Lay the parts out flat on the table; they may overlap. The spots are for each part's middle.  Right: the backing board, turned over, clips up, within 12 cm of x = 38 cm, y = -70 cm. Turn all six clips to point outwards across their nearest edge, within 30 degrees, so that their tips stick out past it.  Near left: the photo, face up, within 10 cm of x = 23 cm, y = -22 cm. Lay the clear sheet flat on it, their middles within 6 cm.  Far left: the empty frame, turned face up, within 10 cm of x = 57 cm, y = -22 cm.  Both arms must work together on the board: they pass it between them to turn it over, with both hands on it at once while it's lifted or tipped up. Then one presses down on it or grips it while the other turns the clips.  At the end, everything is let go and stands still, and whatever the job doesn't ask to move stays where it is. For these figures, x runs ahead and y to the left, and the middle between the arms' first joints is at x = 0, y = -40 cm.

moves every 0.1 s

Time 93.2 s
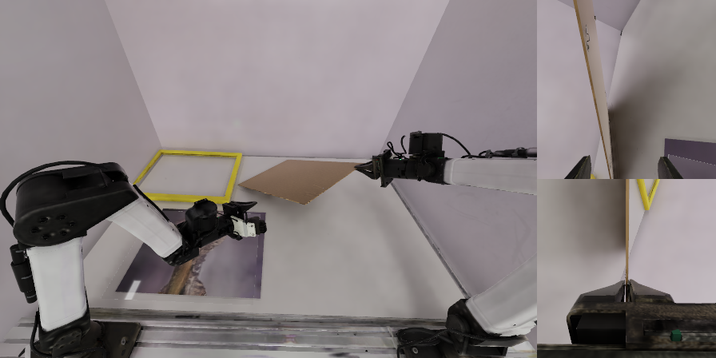C540 R575601384441547566470412536002 L492624356575520564513589457049

R507494498501502497498 L498475518508493479500
R508494498501502497498 L501472514508495482500
R506494498501501497498 L505466512509497483500
R506495499501501497498 L507461512509497484500
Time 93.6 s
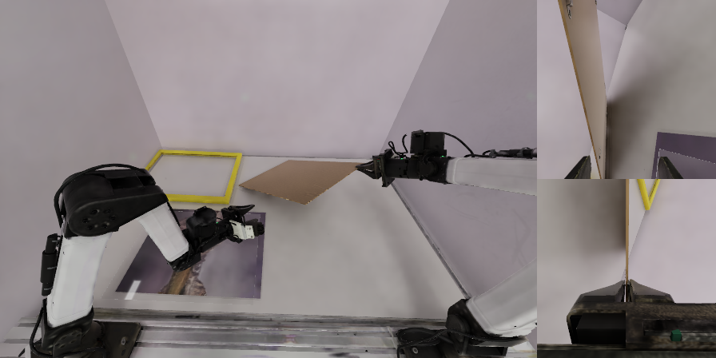C540 R575600383442548566469412537002 L490630358573516566519588457049

R505497501 L509462513509497485500
R504499502 L509465512508498487500
R504499502 L509467511507498488500
R503500502 L508469511507498488500
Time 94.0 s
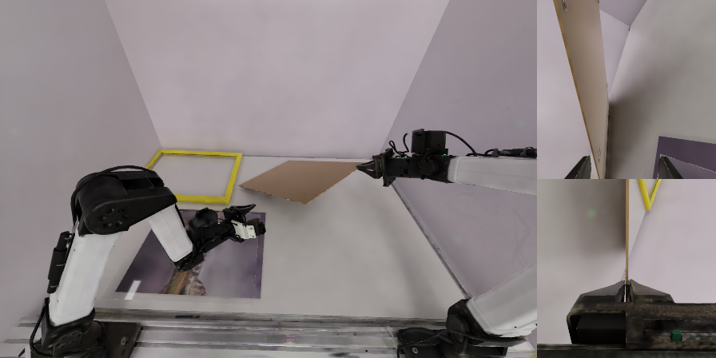C540 R576600383442548566469413537002 L491631359573514566521589459049

R503500502 L508468511507498488500
R502500502 L508467510507498488500
R502500502 L507464509506498489500
R502500502 L506461508507498488500
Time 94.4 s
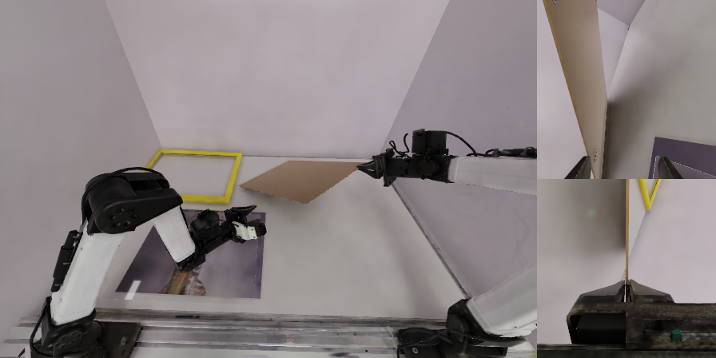C540 R576600383442548566469413537002 L492633360573513567521589459049

R502499502 L506461508507498489500
R501500502 L506461508507498489500
R501500502 L506462508506498489500
R501499502 L505464507506498490500
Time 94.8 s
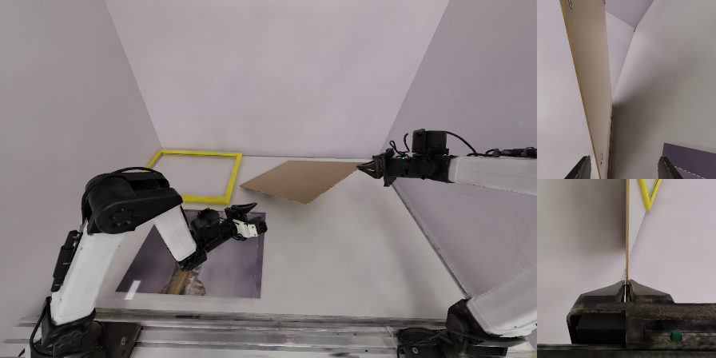C540 R576600383442548566468413537002 L493630361573510567524589460049

R501499502 L503471504504499492500
R501500502 L502477502503499494500
R501499502 L502484501502500496500
R501500502 L501492500
